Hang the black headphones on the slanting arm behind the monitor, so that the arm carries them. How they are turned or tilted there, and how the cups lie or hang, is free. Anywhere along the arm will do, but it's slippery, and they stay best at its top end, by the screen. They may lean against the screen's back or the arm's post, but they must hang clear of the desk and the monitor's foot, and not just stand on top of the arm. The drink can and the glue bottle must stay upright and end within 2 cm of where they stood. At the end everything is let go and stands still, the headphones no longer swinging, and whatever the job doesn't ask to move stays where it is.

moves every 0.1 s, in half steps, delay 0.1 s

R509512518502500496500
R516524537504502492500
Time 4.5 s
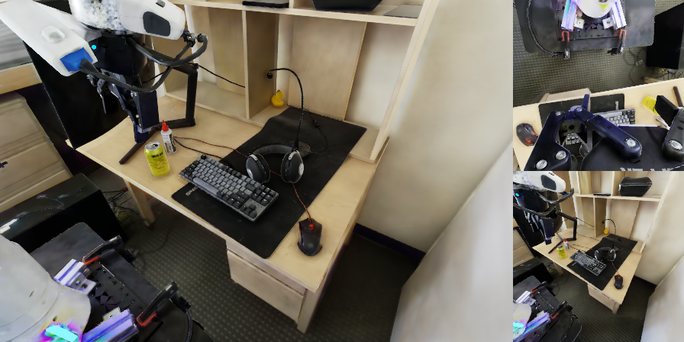C540 R444558341474596507426476563089e372493258

R525540561503504488495
R530550574505504486495
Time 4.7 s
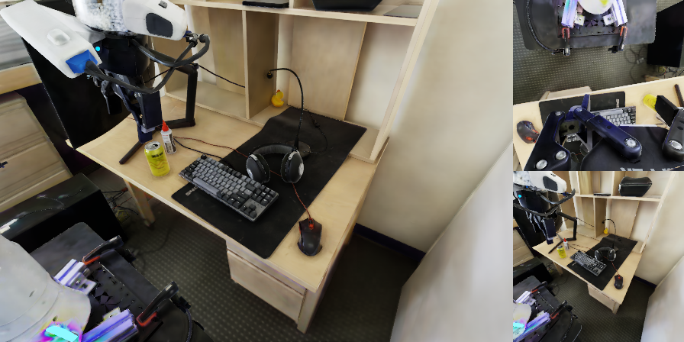C540 R445559343476597508426477563088e372492259

R530556582505506484500
R522542565503504488500
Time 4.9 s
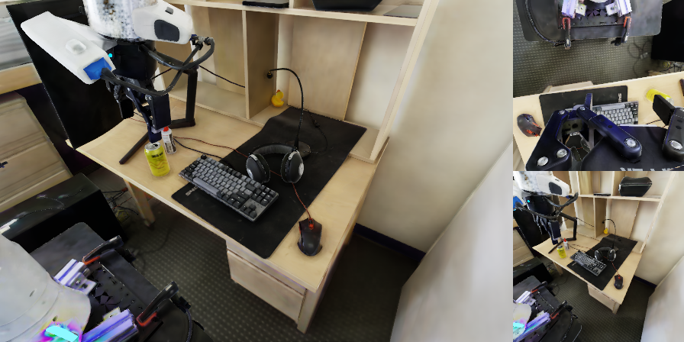C540 R448563348481598509425479563083e374491261

R522540567505506488500
R524540571507506488500
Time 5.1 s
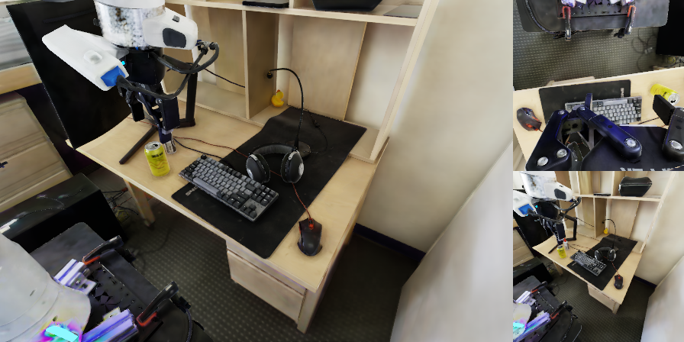C540 R450566353484598509425482564083e375490263

R528546581507506486500
R519538563505506490500
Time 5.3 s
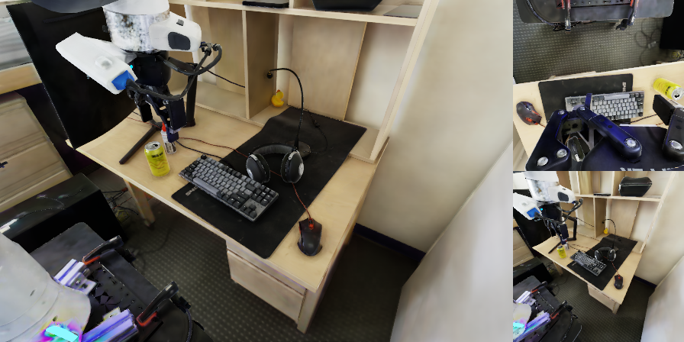C540 R452569357488599511425484564083e377488265

R522540565505506490493
R526542571507506488493
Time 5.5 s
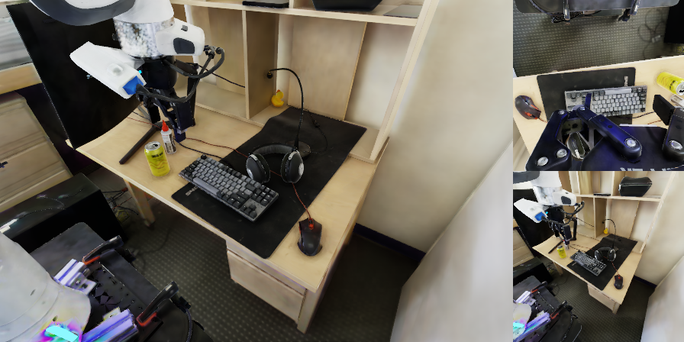C540 R454572362491599511425486564083e379487268

R528546581509506485495
R520538565505506490500
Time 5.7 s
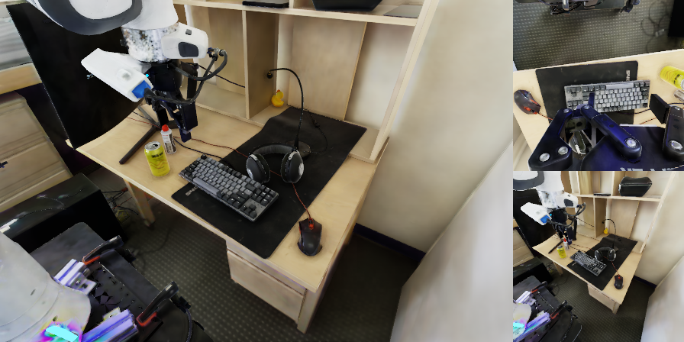C540 R457575367495599513425487565076e381486271

R520540565505506490500
R524542571507506488500
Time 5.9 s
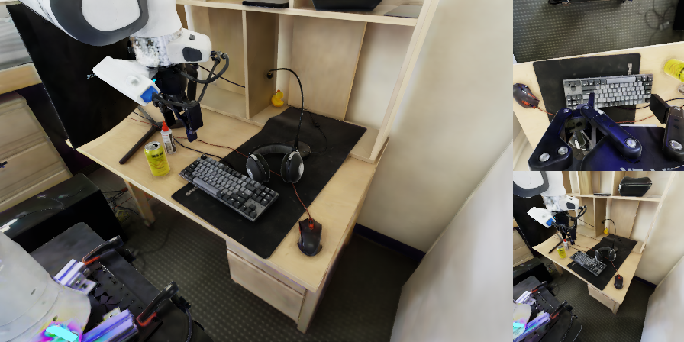C540 R458578371498599514425489565077e383484274

R530548580509506485500
R521540563505506490500
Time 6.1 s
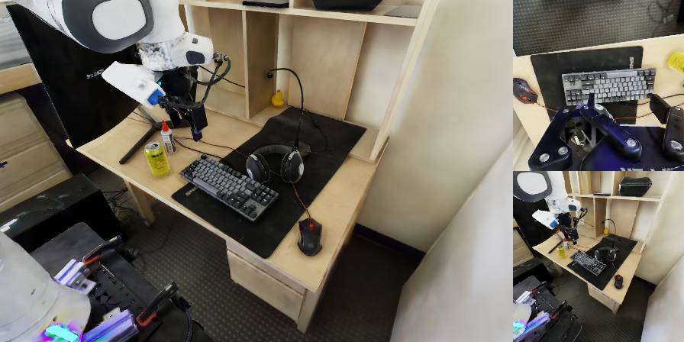C540 R460581376502599516425491566077e385483278

R524542565505506490493
R528542569505506488493
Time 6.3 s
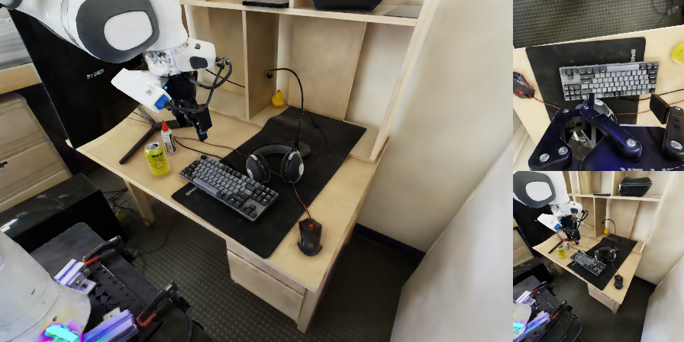C540 R462585381505598517426492566076e387482282

R532544578507506484494
R528534565505506488500
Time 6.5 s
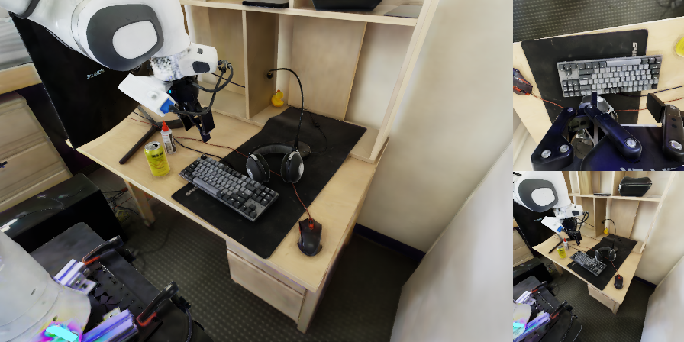C540 R464588385508598519426493567070e390481286

R530536566503504486500
R536538572503504484500
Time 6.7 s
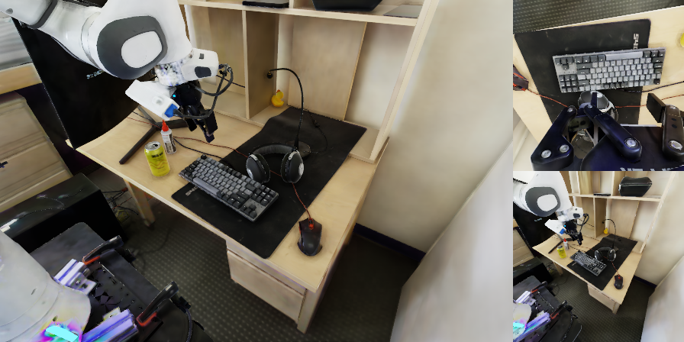C540 R465591390511597520427494568070e392481290

R540542582505506482500
R534534566503504486500
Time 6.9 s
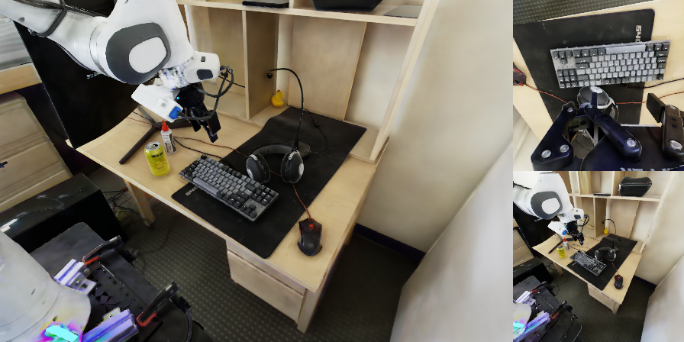C540 R467594394515597521427496568070e394481294

R536538568503504488493
R542538572505506486493
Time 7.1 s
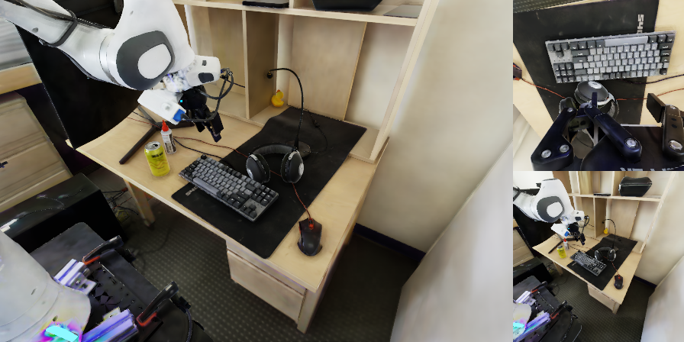C540 R468597399518596521428498569069e397481299

R548542582507506484495
R540534566505504486500
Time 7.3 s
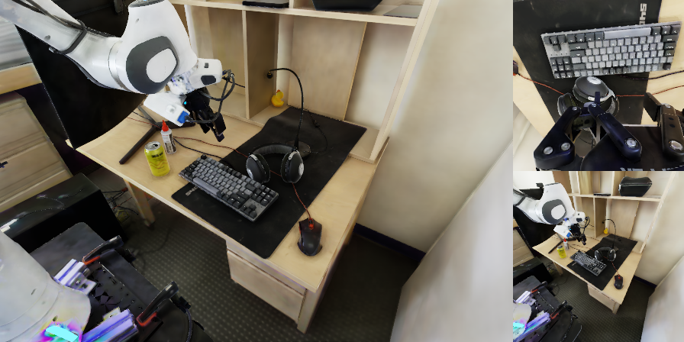C540 R471600403522595522428500570062e400482304

R538538568505504488500
R542540574505506486500
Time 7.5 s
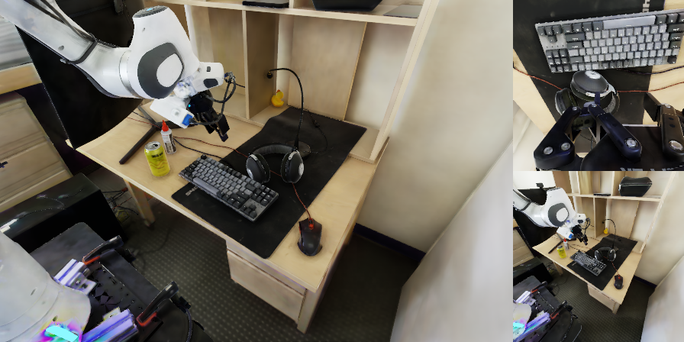C540 R473603408525594523429502570062e403483309

R544542582507506484500
R538536568505504488500
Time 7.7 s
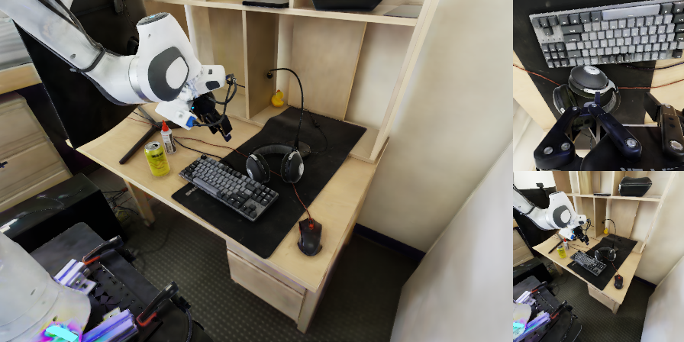C540 R475606412529593523430504571062e406484313

R538540572507504488494
R542540576507504486494
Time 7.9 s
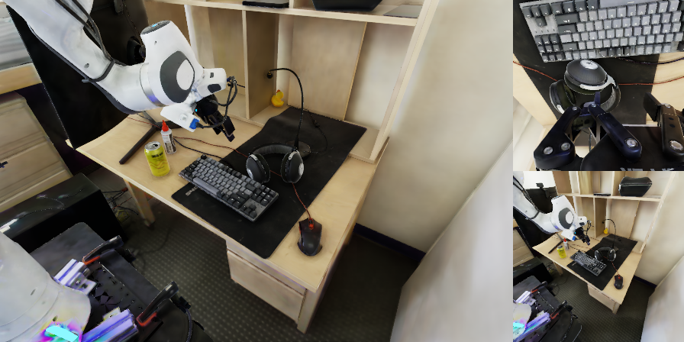C540 R477609417532592524430506572062e410486318

R542540582507506484495
R534536570507504488500
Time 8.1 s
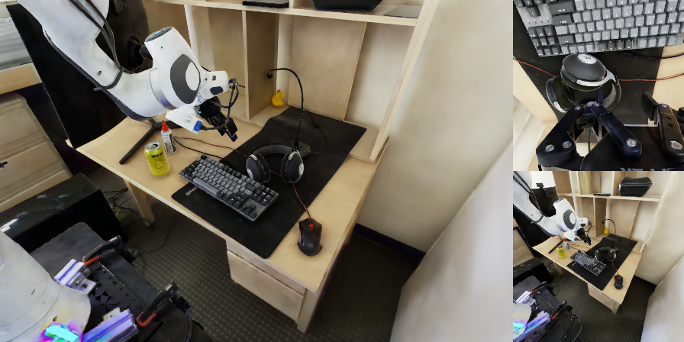C540 R479612421536590525431507572056e412488323

R532532568505504490500
R531526560505502490500
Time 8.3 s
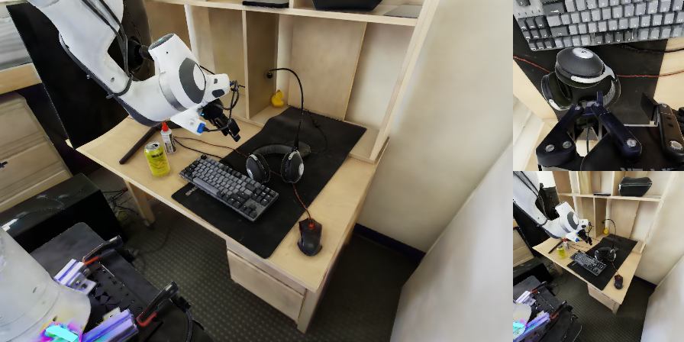C540 R481615425538589525432508573056e415491327

R529520555505502490500
R527518549505502490500
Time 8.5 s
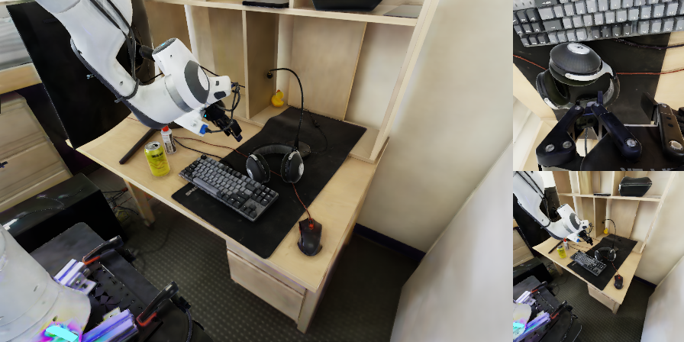C540 R483617429540588525433509574056e416493331

R522514543506502492500
R520512537506500492500
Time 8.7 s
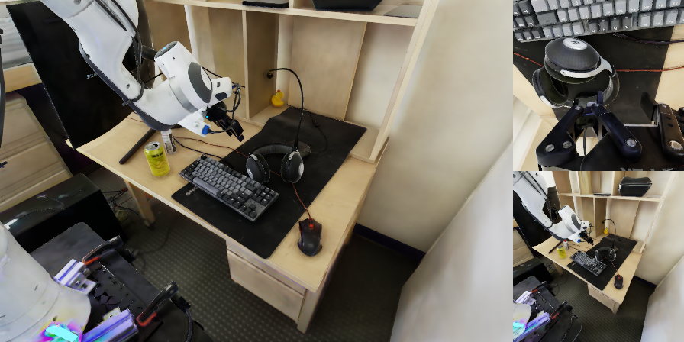C540 R484619431542587526434510574056e416495334

R518508533506500494500
R516508529504500494500
